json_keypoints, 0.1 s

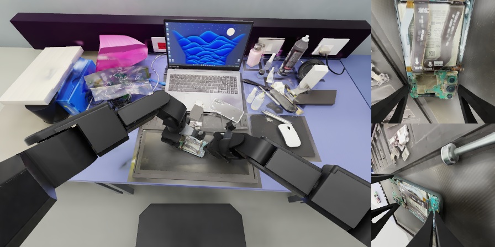R 454 -50 23, 26 60 -76, -30 -70 -65, 2. L 499 63 25, -1 1 -100, -92 38 1, 70. Base. Camera 218 27 616, 50 0 -86, 0 -100 0
{"right": {"points": [423.2, -121.3, 114.3, 457.6, -41.9, 30.5, 451.1, -57.3, 16.1]}, "left": {"points": [499.2, 61.9, 145.4, 456.9, 79.9, 25.7, 540.2, 45.3, 25.1]}, "base": [0.0, 0.0, 0.000]}

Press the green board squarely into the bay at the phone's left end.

{"right": {"points": [423.0, -122.5, 112.6, 457.5, -43.7, 28.2, 450.8, -59.2, 13.9]}, "left": {"points": [499.0, 61.7, 144.7, 456.4, 80.1, 24.9, 541.3, 45.0, 24.5]}, "base": [-0.3, 0.0, 0.000]}
